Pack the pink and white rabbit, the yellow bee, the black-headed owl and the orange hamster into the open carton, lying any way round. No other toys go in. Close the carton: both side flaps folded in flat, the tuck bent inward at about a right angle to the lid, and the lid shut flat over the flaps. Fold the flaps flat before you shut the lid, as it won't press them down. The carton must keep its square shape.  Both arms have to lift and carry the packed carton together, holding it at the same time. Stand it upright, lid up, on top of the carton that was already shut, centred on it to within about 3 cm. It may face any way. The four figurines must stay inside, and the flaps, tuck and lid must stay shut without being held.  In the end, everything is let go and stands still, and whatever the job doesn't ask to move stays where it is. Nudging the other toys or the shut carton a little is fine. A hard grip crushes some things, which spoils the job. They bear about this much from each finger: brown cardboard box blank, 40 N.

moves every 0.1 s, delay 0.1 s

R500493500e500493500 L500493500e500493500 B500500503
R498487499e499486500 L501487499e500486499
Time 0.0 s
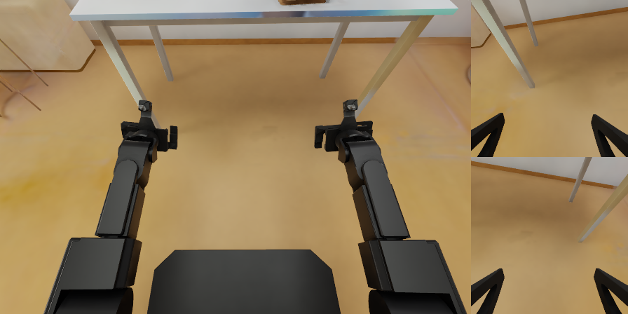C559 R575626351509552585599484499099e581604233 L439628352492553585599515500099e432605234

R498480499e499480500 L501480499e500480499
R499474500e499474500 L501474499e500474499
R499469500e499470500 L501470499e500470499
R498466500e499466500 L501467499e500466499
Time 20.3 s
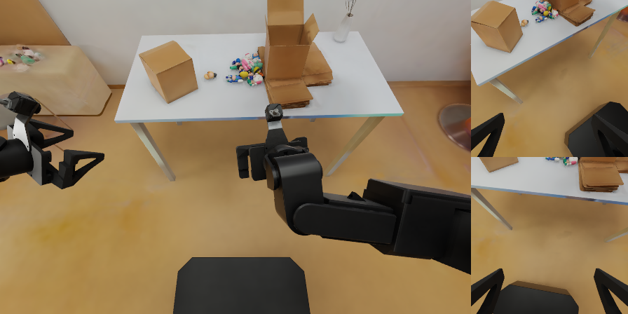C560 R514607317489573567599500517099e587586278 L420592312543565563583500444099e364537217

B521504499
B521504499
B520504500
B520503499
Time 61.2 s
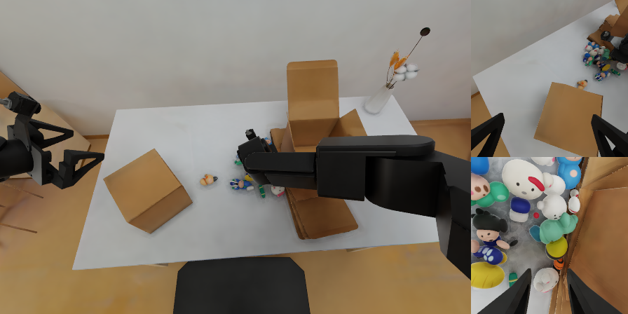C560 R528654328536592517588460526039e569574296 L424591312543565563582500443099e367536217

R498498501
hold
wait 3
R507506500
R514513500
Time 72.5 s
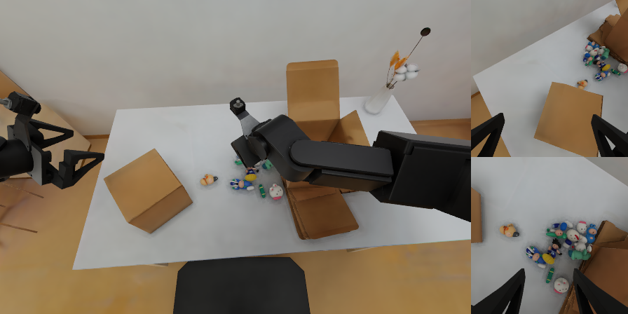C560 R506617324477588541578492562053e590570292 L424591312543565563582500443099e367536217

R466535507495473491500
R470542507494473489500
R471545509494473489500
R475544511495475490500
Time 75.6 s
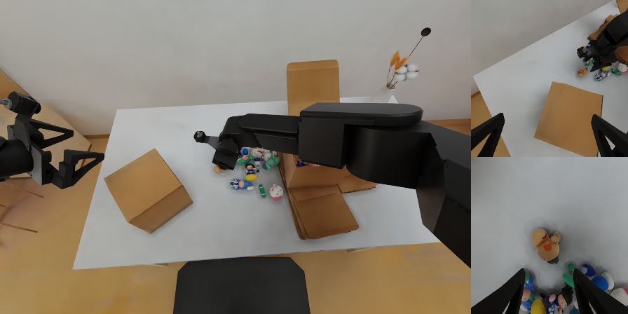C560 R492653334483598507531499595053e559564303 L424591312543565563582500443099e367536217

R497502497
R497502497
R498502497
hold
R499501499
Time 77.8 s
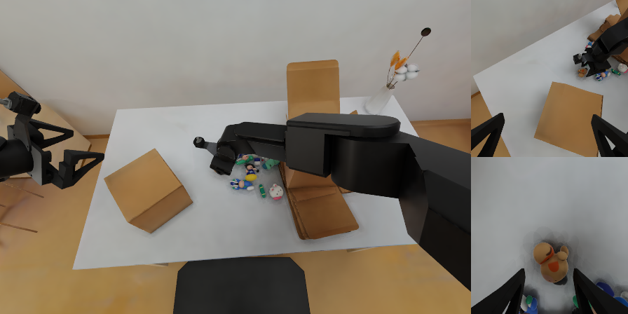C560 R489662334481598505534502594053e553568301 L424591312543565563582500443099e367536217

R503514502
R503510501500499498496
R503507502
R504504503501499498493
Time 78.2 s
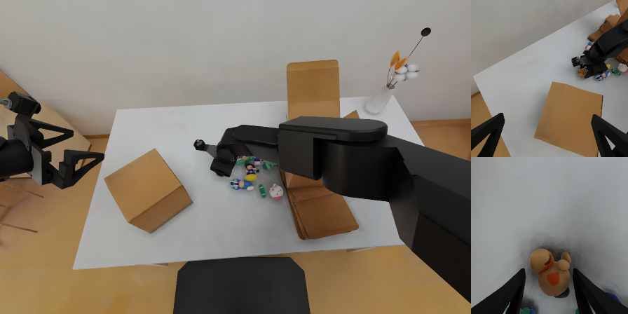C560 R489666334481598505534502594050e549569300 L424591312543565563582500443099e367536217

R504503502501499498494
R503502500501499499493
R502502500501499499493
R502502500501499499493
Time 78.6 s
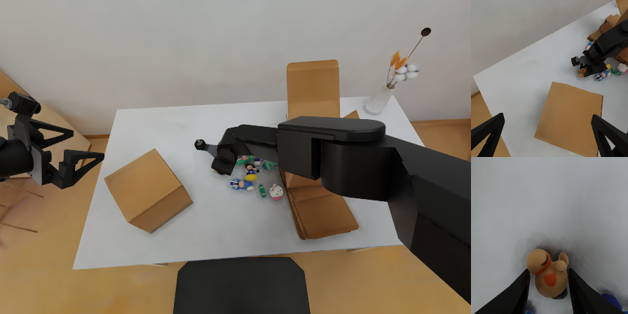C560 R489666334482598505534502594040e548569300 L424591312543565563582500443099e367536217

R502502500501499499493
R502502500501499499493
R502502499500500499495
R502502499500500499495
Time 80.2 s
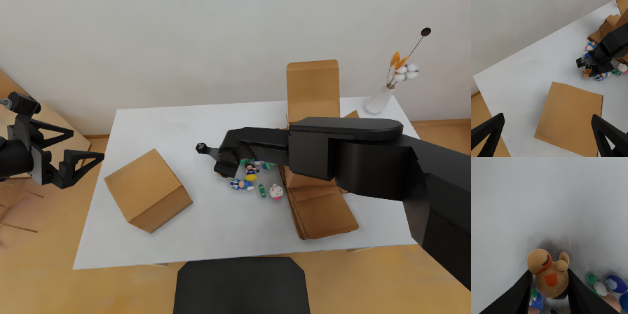C560 R492662330486599503533501594037e555569300 L424591312543565563582500443099e367536217

R492469511502499504500
R493480508501500504500
R498488509
R498488509
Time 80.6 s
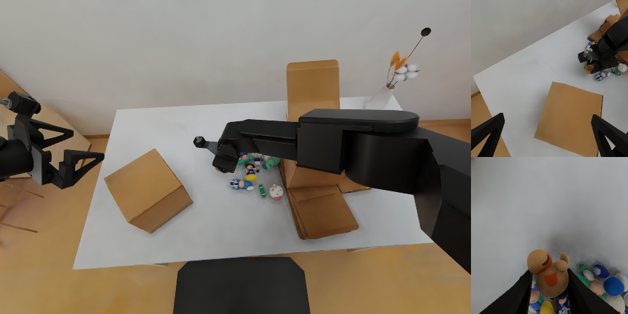C560 R491656331484599504532501595037e559566302 L424591312543565563582500443099e367536217

R498488509
R498488509
R499490509
R499493507
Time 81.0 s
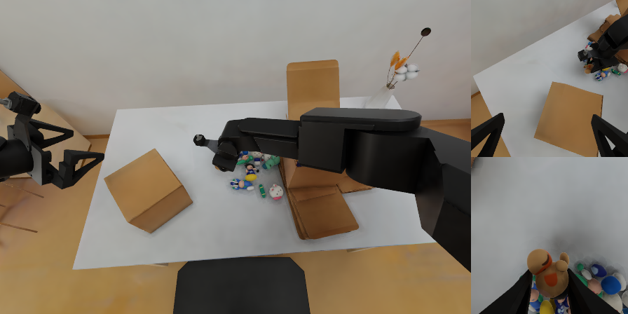C560 R491654332483598504532501595037e560566302 L424591312543565563582500443099e367536217

R499497503
hold
hold
R501480500503507502500
R503461501507514504500
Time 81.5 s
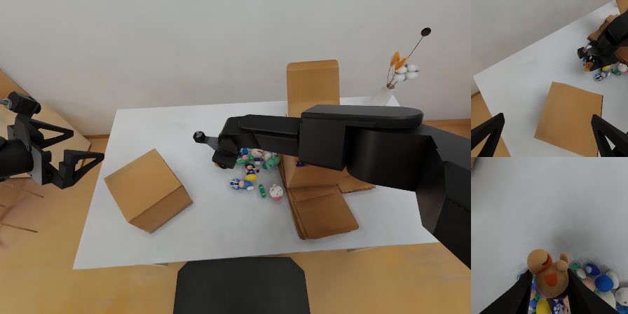C560 R491652334484598507536499593037e562565303 L424591312543565563582500443099e367536217

R505448494510517508500
R506446491511521509500
R505447486511521511500
R506452482511521511500
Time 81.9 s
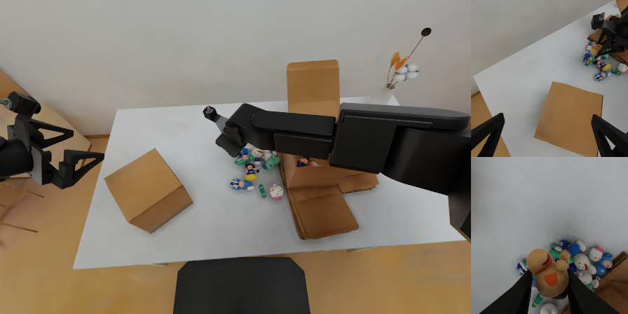C560 R498631338483594529565489575036e576564301 L424591312543565563582500443099e367536217

R515460478510522510500
R521462481510522510500
R533464486510523510500
R542466489510523509500
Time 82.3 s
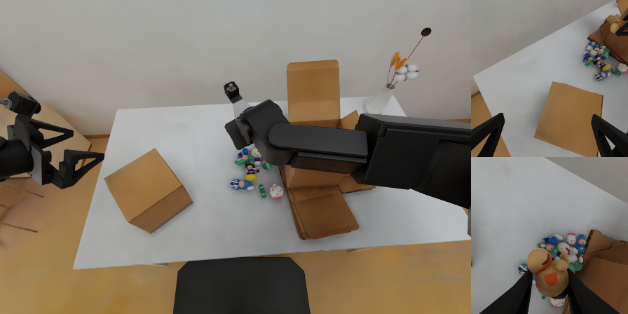C560 R507612336487584552589487543036e585566297 L424591312543565563582500443099e367536217

R549471489509522508500
R550474490508521508500
R553485492505515505500
R556492495503509503500
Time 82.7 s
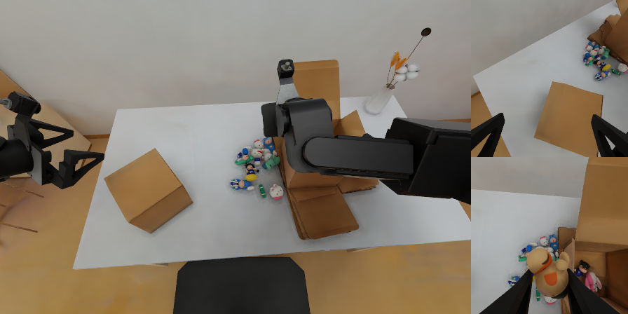C560 R528598335498574567599495509036e597564291 L424591312543565563582500443099e367536217

R564503497500506502500e554509451
R565512495497503501500e555509442
R560520495495503500500
R552518498495502499500
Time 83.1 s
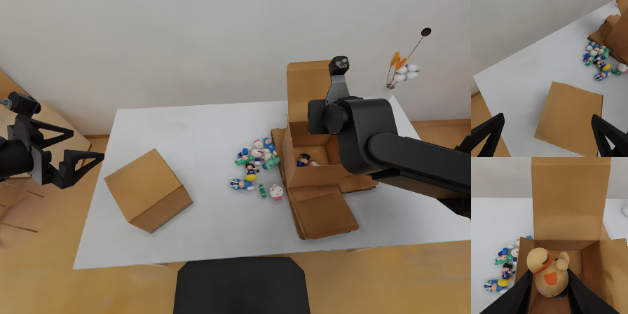C560 R552598336500574568600496504036e615564276 L424591312543565563582500443099e367536217

R534527500494502497500
R524540499491503495500
R511555498487503494500
R505560497486503493500
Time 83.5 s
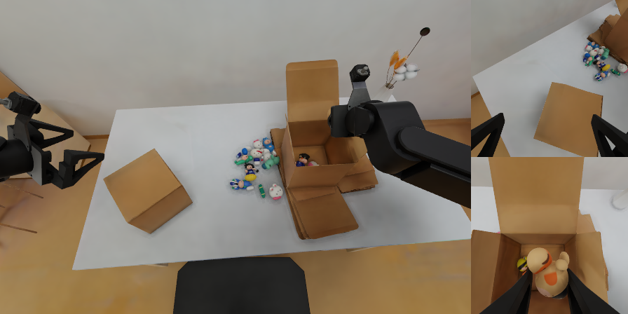C560 R565605337504578563600493503036e623563268 L424591312543565563582500443099e367536217

R500563496485502493500
R501563495485502493500
R506558496487502492500
R507555494488502492500
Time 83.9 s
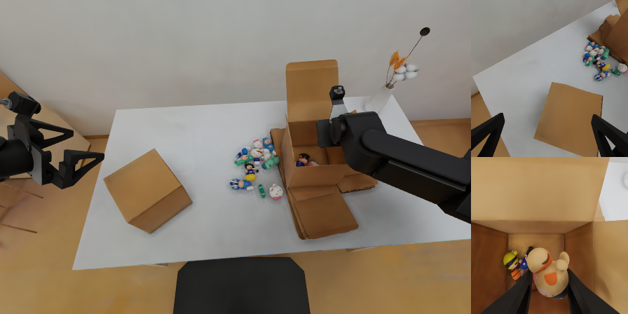C560 R565624338511586550599486502036e616567272 L424591312543565563582500443099e367536217

R508551493490502492500
R508548493491502493500
R507542491493502494500
R506538490494502496500
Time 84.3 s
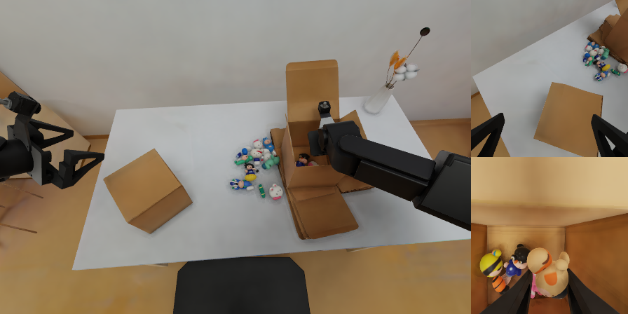C560 R567638339519589541598478502036e611571275 L424591312543565563582500443099e367536217

R502533488495500498500
R502528488496500498500
R501520489497501499500
R500515489497501499500
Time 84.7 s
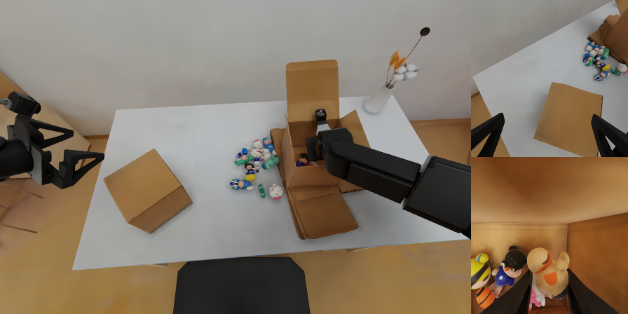C560 R568645339522590538597476502036e608574275 L424591312543565563582500443099e367536217

R498513489
R498513490
R499512490
R500512490497500499514
R500509492498499499514
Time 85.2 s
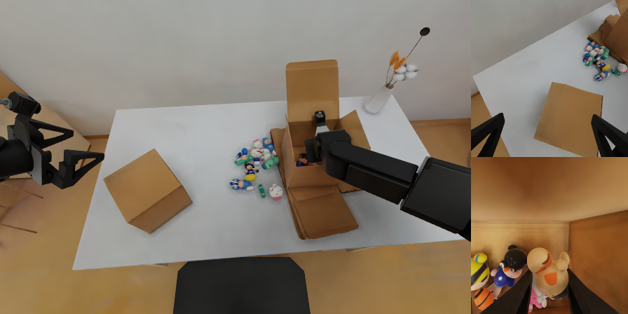C560 R568647338522590537597476501038e608575275 L424591312543565563582500443099e367536217

R499505496499499500510
R499503497
R500502498
hold
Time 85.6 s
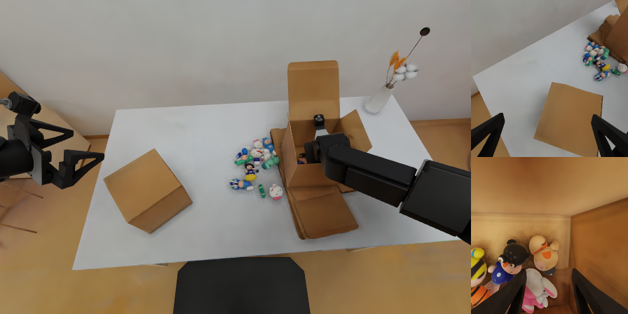C560 R568649336522591536597476502049e607575274 L424591312543565563582500443099e367536217

hold
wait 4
R495483501502500505495 L520503504500503500495
R489467502504500511495 L539507507500506500495
R485451503507499515490 L560506511502508497490
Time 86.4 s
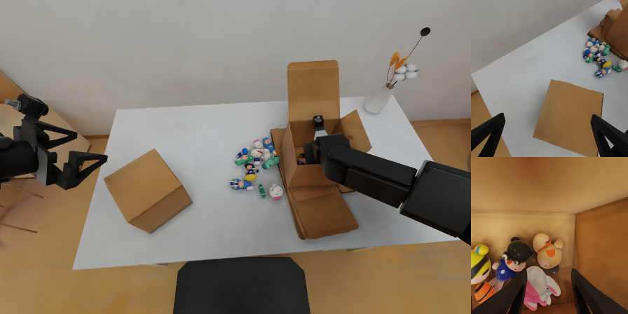C560 R566648335518592536598480503046e608575273 L426593312543567561581501441096e368539220

R489445505509499515490 L567509510501508496490
R495440500512498511490 L570508511501509495490
R500437495515498507490 L568507512501509496490
R508435492516496504490 L566508511501509496490
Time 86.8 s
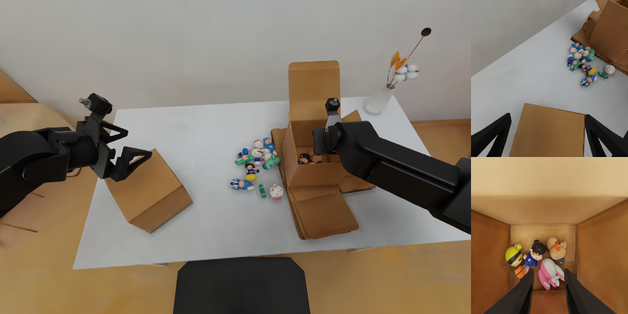C560 R564629336503589546600496501031e617570268 L450598316550566556574501433081e376561230

R513436492516494502490 L565509512500509496490
R527444495512487502490 L563511512499509497490
R536454497508481502490 L563511514500508498490
R557464500505480499492 L563512513500508498490
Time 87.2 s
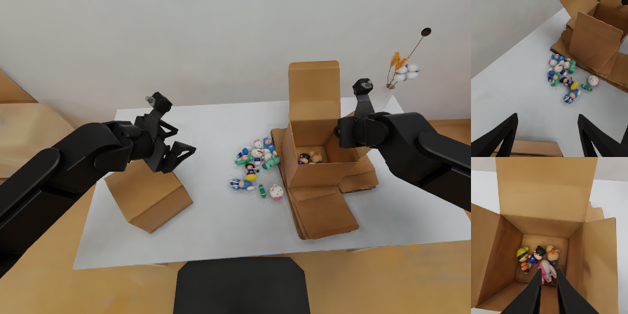C560 R569608333490579560599500517014e630558258 L475601321558564550565499424066e389578244

R561471503502477498494 L564512512499508498490
R562483507501482497495 L562513513499508499490
R559487512502486497500 L563513513499508498490
R539496515502487498500 L563515514499507499490
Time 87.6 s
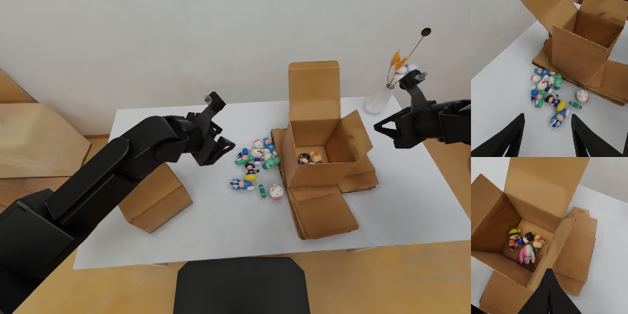C560 R587602330468579552586501551000e643538245 L499606325565563543556499417051e406587257

R528505516503489498500 L562516515499507500490
R512522513502490499500 L557518515499505499490
R501534512501491499500 L550520516499502500490
R493535510500491500500 L540521512498501501490
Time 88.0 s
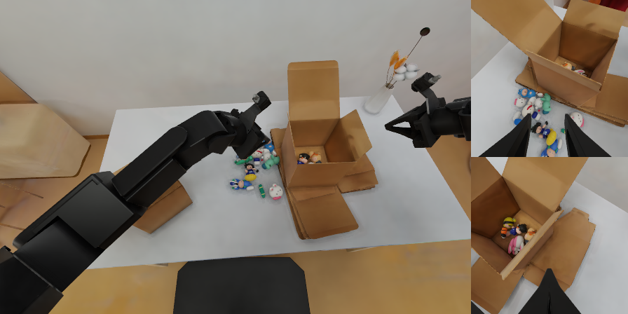C560 R594608332459578547575500566000e642537246 L521611330568562538550498413035e423592268

R495527510501494500500 L534517510498500500490
R503509512502498498500 L519509507499500500490
R505497509 L508504503499500500490
R503490509503500499500 L503500502500500500490
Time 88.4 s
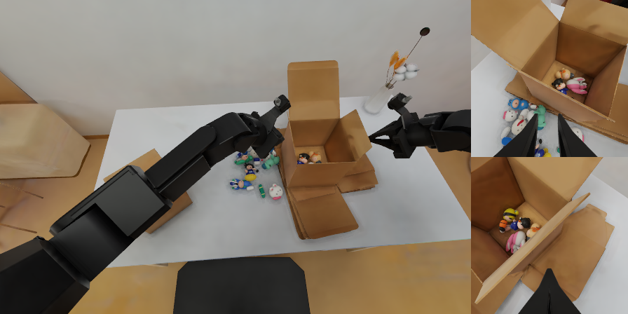C560 R591619333455579542570502572000e639544251 L531617333568563536549497413020e433593273

R502490508 L503499501500500500491
R502491507 L503498501501500500493
R502491508 L503498501501500500494
R500493506 L503498501500501500495
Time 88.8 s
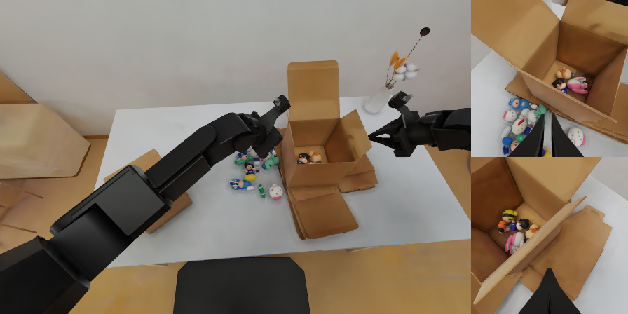C560 R592618334455578543570501572000e639544251 L530617334568563537549497413005e433593273

R500496503 L504498500
L503499500
L502500499
hold
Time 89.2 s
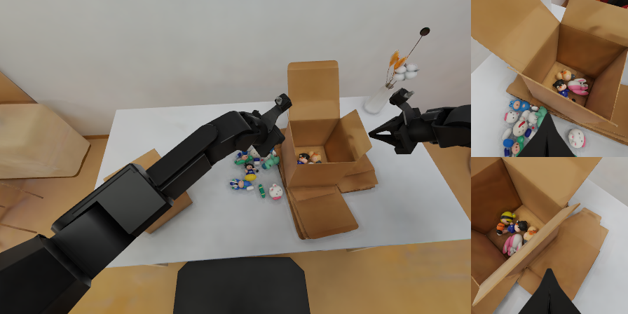C560 R592617335455578544570500572000e639544251 L531617334568563537549498413000e434593273

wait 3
R494497500 L504498500
R489495501 L509497501
R483492500 L512495501
R482491500 L512495502
